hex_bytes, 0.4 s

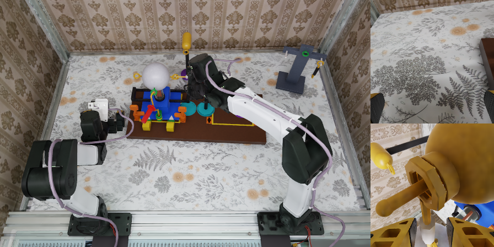R -2 743 601, -34 59 73, -2 77 -64, 28. L -324 883 556, -8 43 90, 99 10 5, 93. Camera 959, -2 87 50, 100 3 0

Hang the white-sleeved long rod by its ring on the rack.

7F87FF8007FE7F7814BD4800800800800800800000
